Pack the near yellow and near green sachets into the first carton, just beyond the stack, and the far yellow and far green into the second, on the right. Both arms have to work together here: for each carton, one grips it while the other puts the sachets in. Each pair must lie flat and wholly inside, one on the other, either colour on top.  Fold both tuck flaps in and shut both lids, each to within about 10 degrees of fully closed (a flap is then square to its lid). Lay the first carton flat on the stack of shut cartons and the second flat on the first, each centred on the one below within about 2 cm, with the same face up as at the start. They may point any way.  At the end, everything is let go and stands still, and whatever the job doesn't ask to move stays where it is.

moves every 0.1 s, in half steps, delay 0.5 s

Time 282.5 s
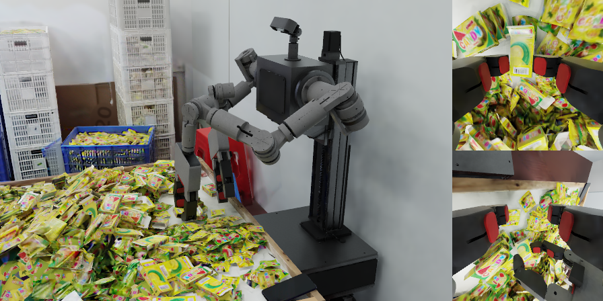C520 R495703667514582444520442421106e485656779 L454714648491598517532519407029e524624603

R502504502500486498500
R504510504500472498500
R506510502498470500500
R504510502498474500500
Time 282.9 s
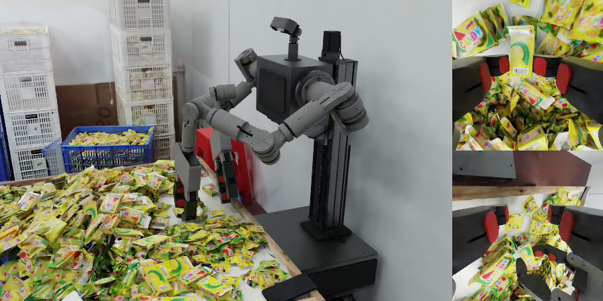C520 R497704669515581444521442421106e486657781 L454714648491598517532519407029e524624603

R502510502498486500500
R500508500
R503504492e515504489
R509500487e517502481
R511498483500502500500
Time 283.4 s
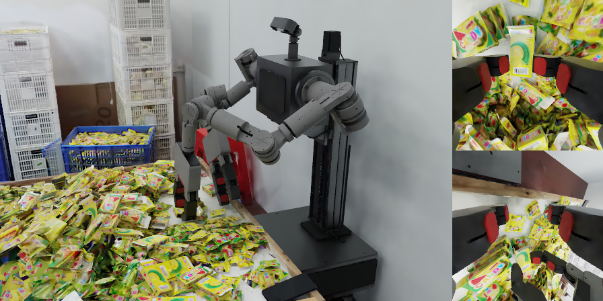C520 R497707670525582448534442426106e482655782 L454714648491598517532519407029e524624603

R509498483500504500500
R507500482500506500500
R507500482500506500500
R507500482500506500500
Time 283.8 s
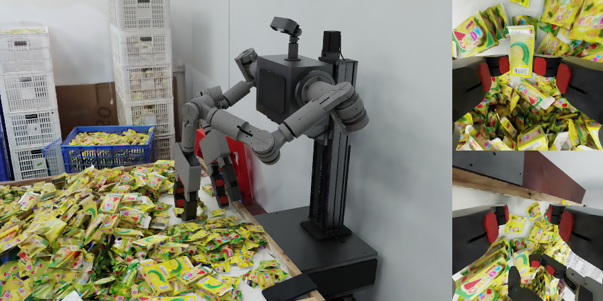C520 R498709670527581449537442427106e482655782 L454714648491598517532519407029e524624603

R507500482
R503500482500506500500
R503500482500506500500
R501500482500506500500
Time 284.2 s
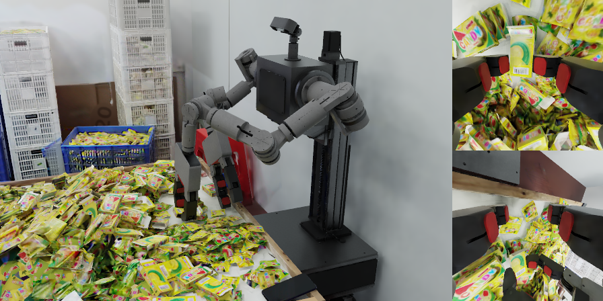C520 R499708666525581448535442426106e485655779 L454714648491598517532519407029e524624603

R501500482
R499500482500504500500
R497500482500506500500
R497500482500506500500
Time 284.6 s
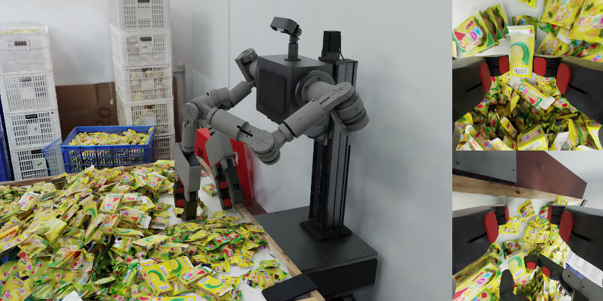C520 R500708663523581447532442425106e486655777 L454714648491598517532519407029e524624603

R497500482500506500500
R499500490
hold
hold
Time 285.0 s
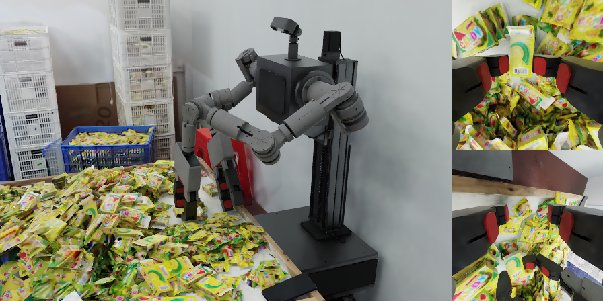C520 R501708659522581446528442424106e488654774 L454714648491598517532519407029e524624603

hold
R500484502500498500500
R500470506500496500500
R488474493496474500500
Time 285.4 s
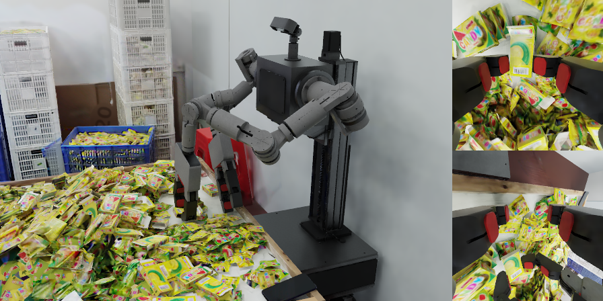C520 R500708656520581445526442423106e489654773 L454714648491598517532519407029e524624603

R481484483494452500500
R477488478494448498500
R480488477492448495500
R487508487494470496500
R510538507500484496500e530480468
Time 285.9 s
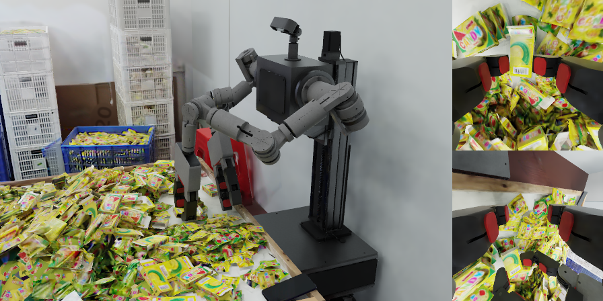C520 R500705656523581446530442424106e487650771 L454714648491598517532519407029e524624603

R503532512504494498500
R494516506
R492510505
R491508507
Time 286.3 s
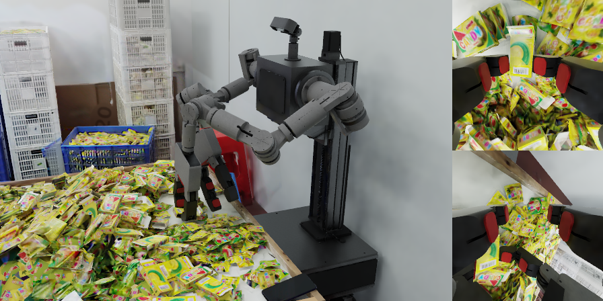C520 R492702651539578451552437442106e483635761 L454714648491598517532519407029e524624603

R489504511500520502500
R485502513500540502500
R485502517500546500500
R487502521500548500500e542588559
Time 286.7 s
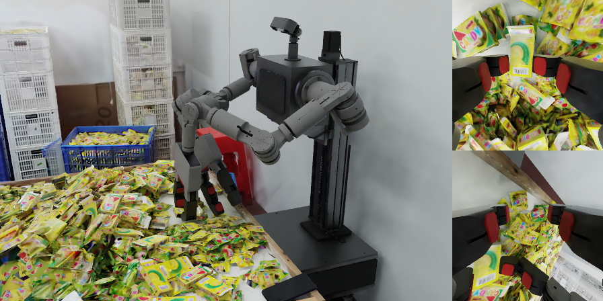C520 R495707653544577454553437444106e488634757 L454714648491598517532519407029e524624603

R487502521500548500500e536574561
R489500519498546500500
R485500519500544500500
R485500521500544500500e534536536
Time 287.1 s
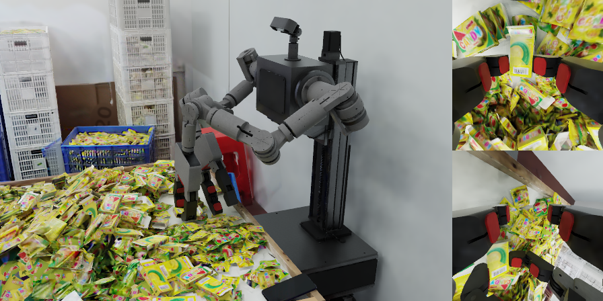C520 R492707654533577446543437436106e494646763 L454714648491598517532519407029e524624603

R486502523500542500500e521532540
R487500521500540500500
R487502521500540500500
R484500523500540500500e519516519
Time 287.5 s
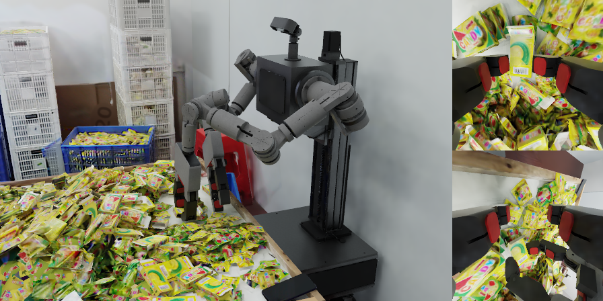C520 R489707659513577438518436425106e504661773 L454714648491598517532519407029e524624603

R491484513500522500500e477502510
R496470504
R498482500
R500494498e486498503
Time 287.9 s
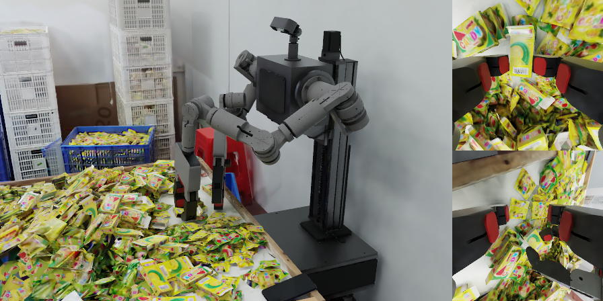C520 R486708664493578437492437423106e511667778 L454714648491598517532519407029e524624603

Re488500505
hold
hold
hold
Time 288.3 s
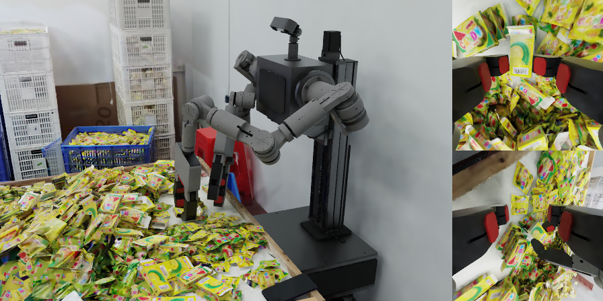C520 R484706667484578439483437424106e511668779 L454714648491598517532519407029e524624603

R513498481499480510500
R529494460501460520500
R533492454500456522500e424476503
R531492454501456520500e416468502
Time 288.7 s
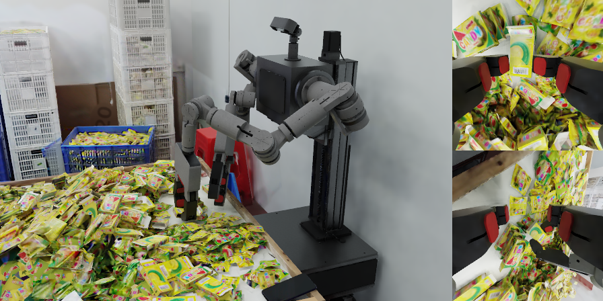C520 R485705666485578439483437424106e509667779 L454714648491598517532519407029e524624603

R533494454501456520500
R531494456500456522500
R520502467501472514500
R507510482500488506500
R500512494
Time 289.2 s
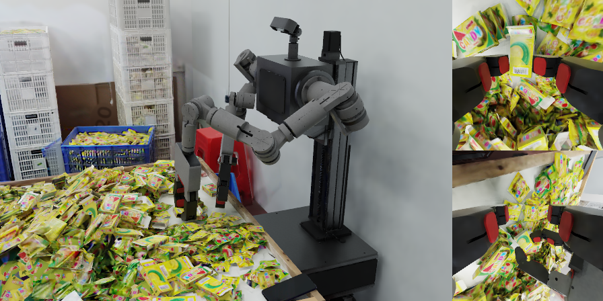C520 R490704659491577436511437423106e501664779 L454714648491598517532519407029e524624603

R500512500
R500512502
R500512502
R500512504
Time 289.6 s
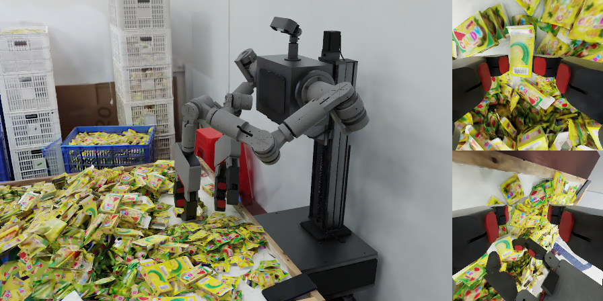C520 R494704651498576435538441429106e492659777 L454714648491598517532519407029e524624603

R500510504
R493508510
R489502513
R487502515
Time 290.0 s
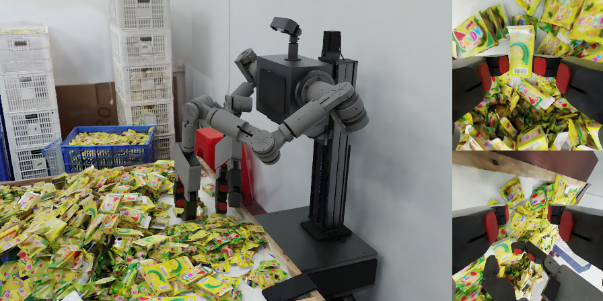C520 R496706651499576435539441430106e492660778 L454714648491598517532519407029e524624603

R487502517
R487502517
R487502517
R487502517
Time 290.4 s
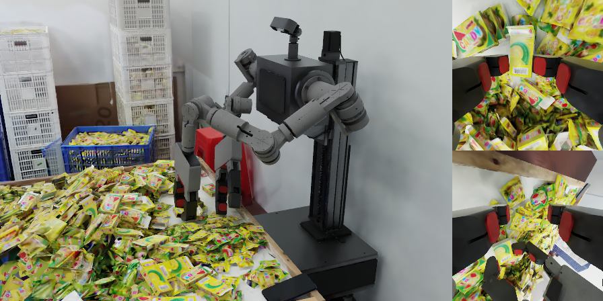C520 R495707651499575434539440430106e492661780 L454714648491598517532519407029e524624603

R487502517
R493486512
R500470504
R515480513507486492500
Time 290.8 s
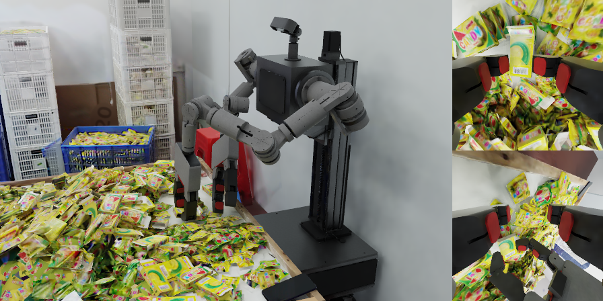C520 R492707654498575434539440430106e491662782 L454714648491598517532519407029e524624603

R527492522513470483500
R530496524513466481500
R530498526513468481500
R530494526513466481500
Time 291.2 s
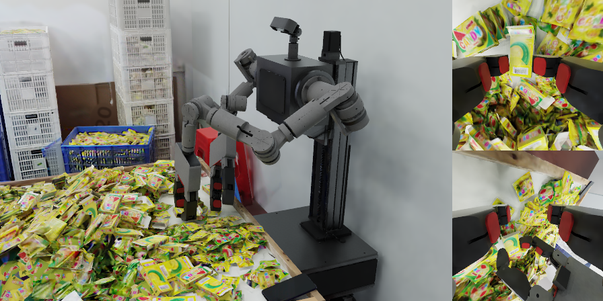C520 R489706658498576435539441430106e489661784 L454714648491598517532519407029e524624603

R530496528515466481500
R519496513509482489500e496466466
R506498502e509496487
hold
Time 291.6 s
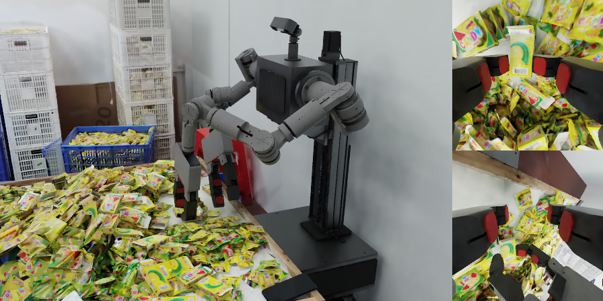C520 R495704662519580443546442433106e481653779 L454714648491598517532519407029e524624603

hold
hold
hold
R495508508500494500500
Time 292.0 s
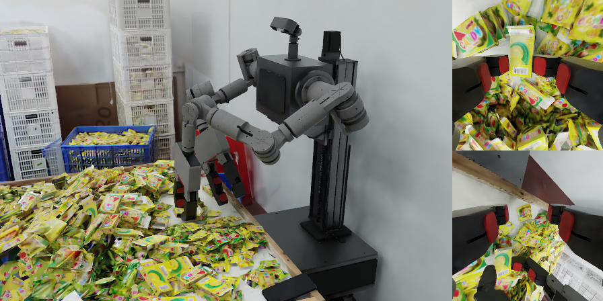C520 R499703665537581454552441438106e477643773 L454714648491598517532519407029e524624603

R491516513500486500500
R489518515500486500500
R491518513500488500500
R495516508500492498500e511502491
R498512502e517510491
R500508496
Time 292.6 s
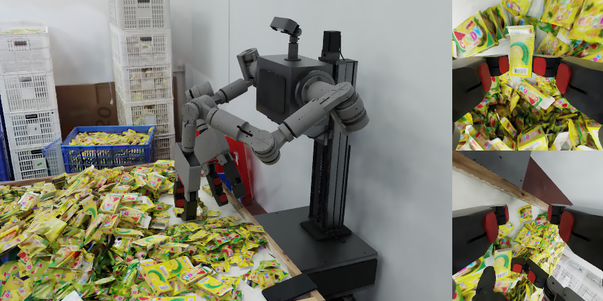C520 R499704666538581456554442439106e477643773 L454714648491598517532519407029e524624603

R501502488
R499500484500506502500
R501498484500510502500
R501500484500512500500
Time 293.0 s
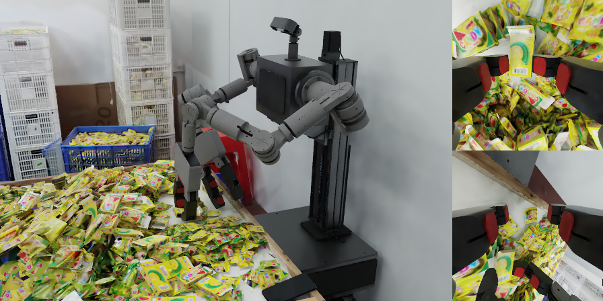C520 R497708669542581459558441443106e477642772 L454714648491598517532519407029e524624603

R501500486500512500500
R501500486500512500500e522520498
R499502484500514500500e522520498
R499500484500514500500
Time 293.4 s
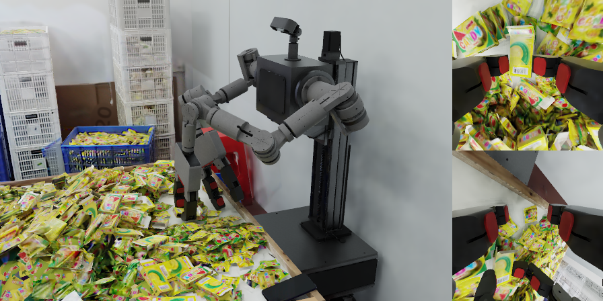C520 R497708667541581458557442442106e478642771 L454714648491598517532519407029e524624603

R499500486500512500500
R497500486500512500500
R497500484500512500500
R497502484500512500500
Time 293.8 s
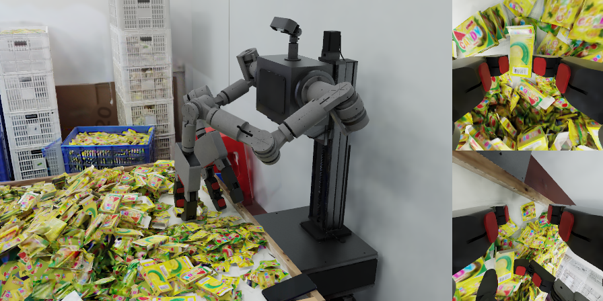C520 R497708664537581455551442437106e481645770 L454714648491598517532519407029e524624603

R497502486500512500500
R497500486500512500500
R495500486500512500500
R493502487500512500500
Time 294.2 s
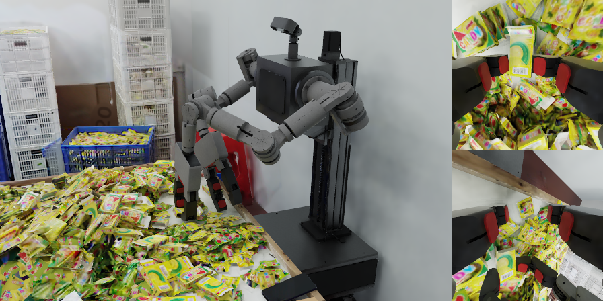C520 R497708660532581451544442432106e484648770 L454714648491598517532519407029e524624603

R493502487500512500500
R495500486500512500500
R493500485500512500500
R495502492500506500500
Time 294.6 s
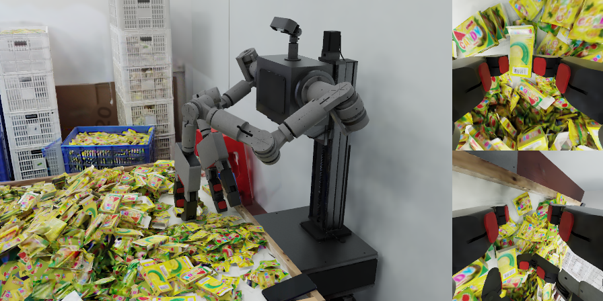C520 R496708657528581449538442428106e486649770 L454714648491598517532519407029e524624603

Re494502506
Re493502508
hold
hold
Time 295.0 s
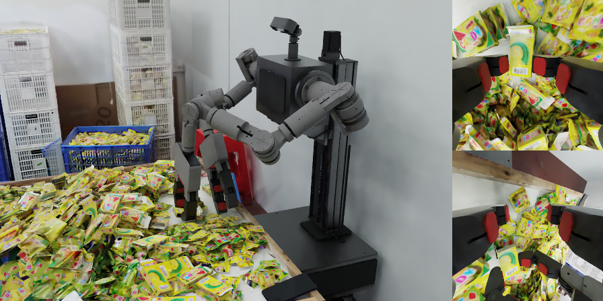C520 R495708654523581446531442425106e488650770 L454714648491598517532519407029e524624603

hold
R502484504
R504468506500498500500
R502474498496478500500
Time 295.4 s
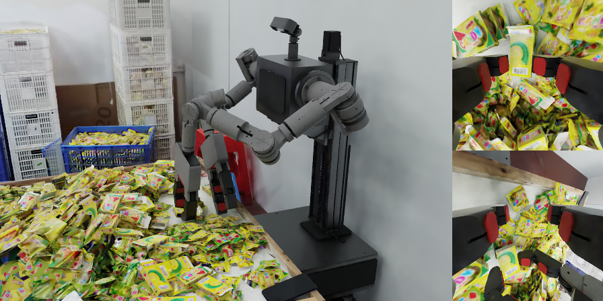C520 R495708653522581446530442425106e488650769 L454714648491598517532519407029e524624603

R499486490494458498500
R499488488494452496500
R499490486494452496500
R498508494496472498500
R504534504502490498500
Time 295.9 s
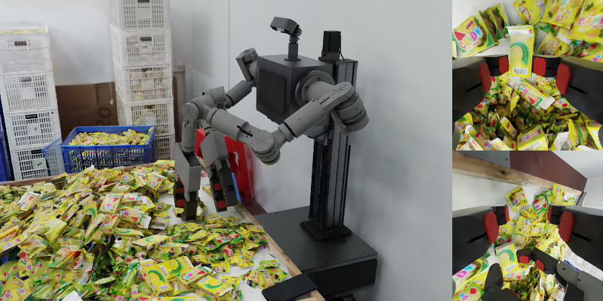C520 R495705654524581446533441426106e487648768 L454714648491598517532519407029e524624603

R499530510
R495516508
R493512508
R494510506
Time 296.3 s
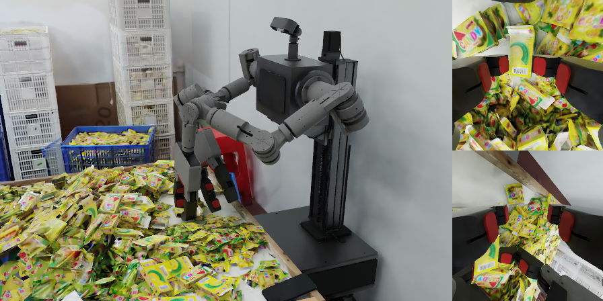C520 R492702651540577451552437443106e484634759 L454714648491598517532519407029e524624603

R490506501500520500500
R486502495500540500500
R490500495500546498500
R488502497500548498500
